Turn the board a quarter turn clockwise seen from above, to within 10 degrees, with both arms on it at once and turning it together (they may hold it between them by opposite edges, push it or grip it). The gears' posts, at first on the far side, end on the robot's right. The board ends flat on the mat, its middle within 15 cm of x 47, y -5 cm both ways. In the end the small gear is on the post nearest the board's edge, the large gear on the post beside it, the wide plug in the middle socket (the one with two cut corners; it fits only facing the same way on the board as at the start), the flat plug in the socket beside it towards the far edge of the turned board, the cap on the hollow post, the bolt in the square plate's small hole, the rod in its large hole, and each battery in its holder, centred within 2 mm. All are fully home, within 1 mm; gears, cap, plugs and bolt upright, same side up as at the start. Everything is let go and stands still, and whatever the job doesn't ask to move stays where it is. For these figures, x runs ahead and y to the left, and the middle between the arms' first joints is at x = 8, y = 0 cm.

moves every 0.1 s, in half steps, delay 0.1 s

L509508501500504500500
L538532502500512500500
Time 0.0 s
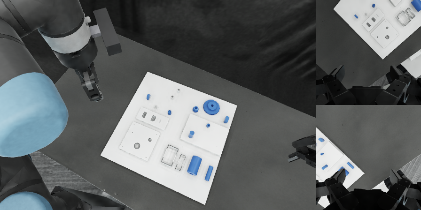C564 R574614267500600499536499407085 L462612323500600502536502407085

L576568502500524500500
L618612494498540501500
L655654479498554501500
L679692457496566501500
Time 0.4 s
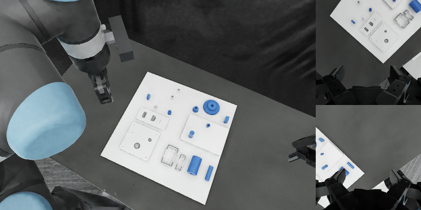C564 R574614267500600499536499407085 L472621324501600503525502403085

L643660458496554501500
L644676436497560503500
L636688413497566503500
L629704392497572503500
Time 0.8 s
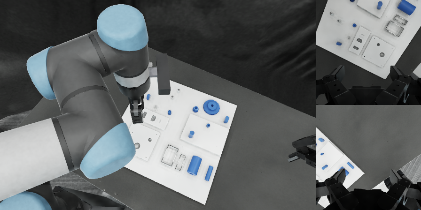C564 R574614267500600499536499407085 L491641318501600501501501400085

L597664408499558503500
L580660399498558501500
L559646401498552501500
L546632404498548501500
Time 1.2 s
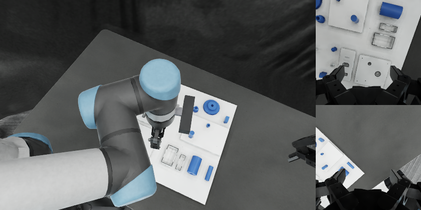C564 R574614267500600499536499407085 L504661307501600501475501403085

L530606419499540503500
L516574442499528503500
L505546464499518503500
L501526480499510503500
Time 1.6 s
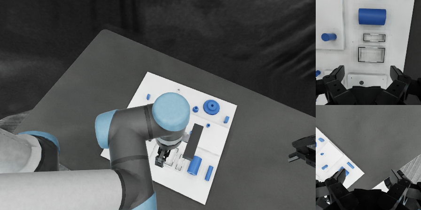C564 R574614267500600499536499407085 L508673298501600501460501408085

L496516489
L495510493
L494508496
L494506496
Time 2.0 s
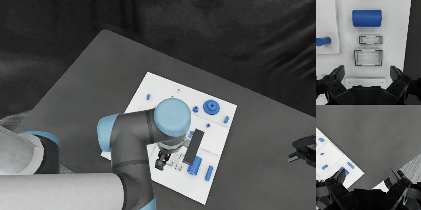C564 R574614267500600499536499407085 L508674297500600500459500409085

L497504497
hold
hold
hold
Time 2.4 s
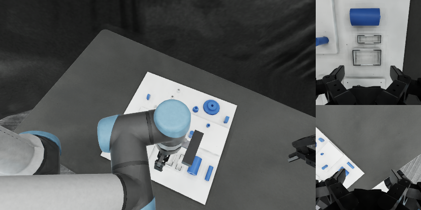C564 R574614267500600499536499407085 L508675297500600500458500409085

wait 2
R501500504500496500500
R501502508500490500500
R501502514500482500500
R502502521500474500500
R505504528500466500500
R505504535500458500500
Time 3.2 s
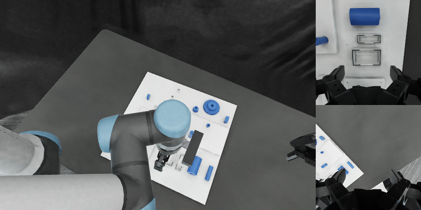C564 R575614268500600499541499409085 L508675297500600500458500409085

R506506543500452500500
R505508550500444500500
R505510556500438500500
R503512561500430500500
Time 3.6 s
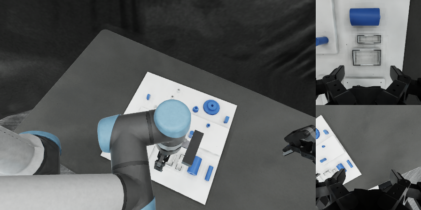C564 R575615273500600499560499420085 L508675297500600500458500409085

R501514568500424500500
R499516574500418500500
R497518579500414500500
R495522584500408500500
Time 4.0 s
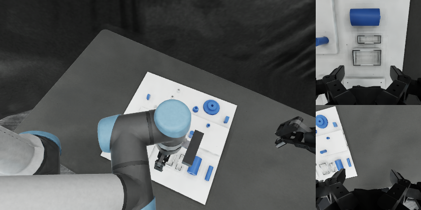C564 R576617281500600499582500443085 L508675297500600500458500409085

R492526587500404500500
R488528593500400500500
R483532597500398500500
R480536601500394500500
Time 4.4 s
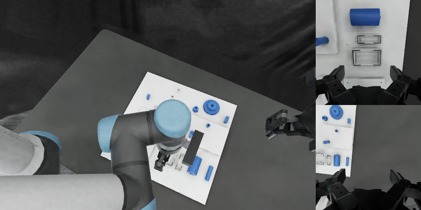C564 R575620292500600499598500480085 L508675297500600500458500409085

R474540603500392500500
R469544605500388500500
R463548607500386500500
R458552610500384500500
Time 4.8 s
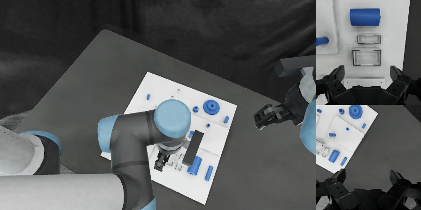C564 R572625304500600499597500525085 L508675297500600500458500409085

R453556609500384500500
R447560610500384500500
R442562607500384500500
R437566607500384500500
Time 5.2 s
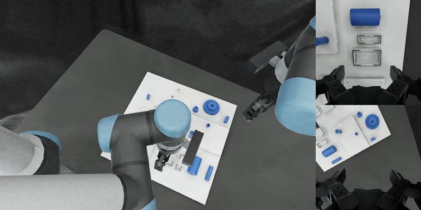C564 R566632317500600499574500567085 L508675297500600500458500409085

R432568605500384500500
R429570602500384500500
R423572598500386500500
R419574593500386500500
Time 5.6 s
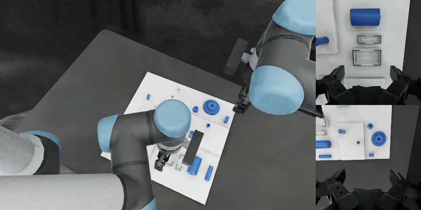C564 R558640329500600500535500594085 L508675297500600500458500409085

R417576589500390500500
R413578584500392500500
R413578580500394500500
R411578574500398500500
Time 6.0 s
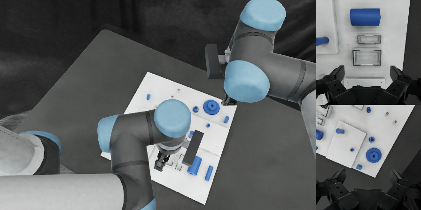C564 R548649340501600500490500599085 L508675297500600500458500409085

R412576570500402500500
R413576563500406500500
R413574558500410500500
R418570552500416500500
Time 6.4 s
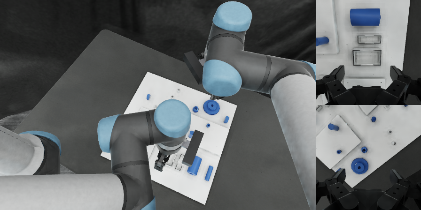C564 R538658348501600500451500587085 L508675297500600500458500409085

R420568547500420500500
R424564541498426501500
R428560535498432501500
R435554530500440500500
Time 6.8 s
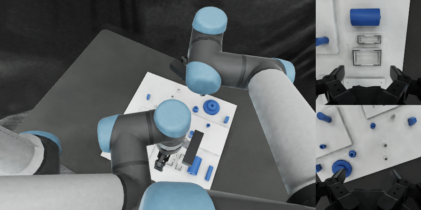C564 R530665352501600500428501570085 L508675297500600500458500409085

R441548526501446502500
R449542523501454502500
R455536518501462502500
R465528514500470500500
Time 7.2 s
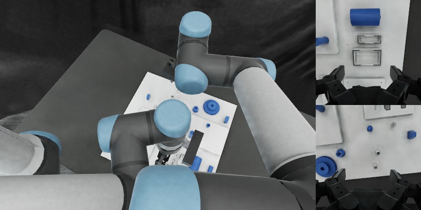C564 R523671356500600500413500550085 L508675297500600500458500409085

R474520510500478500500
R481514507500486500500
R489508504500492500500
R493506503
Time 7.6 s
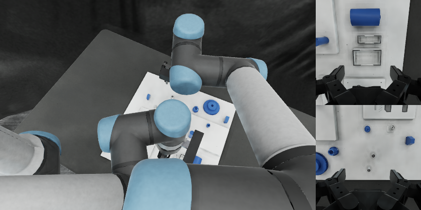C564 R520673357500600500409500542085 L508675297500600500458500409085

R496504501
R496502501
hold
hold
hold
